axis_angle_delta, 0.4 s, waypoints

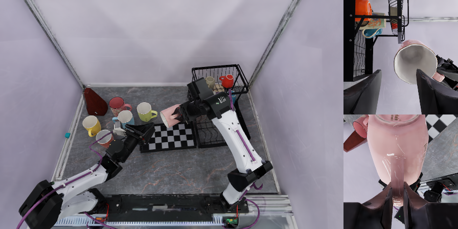R 313 -60 327, 40 39 -83, -73 -42 -55, 14. L 299 53 244, 87 -49 -1, 1 1 100, 51. Camera -94 -40 981, 53 0 -85, 0 -100 0

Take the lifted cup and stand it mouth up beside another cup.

right gripper: 0.0
left position: 2.2 -3.8 -0.1; rotation: -0.73 -0.65 -0.21 2.5; gripper: 5.8
